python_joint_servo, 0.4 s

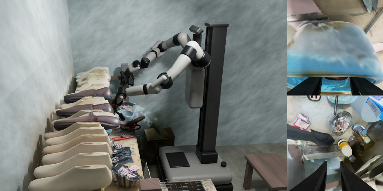R joints -53 53 -67 -123 -54 46 -78, 489 -169 234, 44 -27 -86, 87 38 32, 19. L joints -40 11 -33 -54 -114 -43 -32, 620 153 64, 47 6 -88, -11 99 1, 39. Camera 512 1806 859, -9 -94 -34, -100 9 0
right.servo_j([-0.924, 0.921, -1.172, -2.140, -0.951, 0.802, -1.369])
right.gripper.move(0.019)
left.servo_j([-0.697, 0.192, -0.576, -0.936, -1.984, -0.745, -0.554])
left.gripper.move(0.039)

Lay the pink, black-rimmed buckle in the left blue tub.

right.gripper.move(0.020)
left.servo_j([-0.706, 0.149, -0.553, -0.868, -2.044, -0.740, -0.503])
left.gripper.move(0.054)
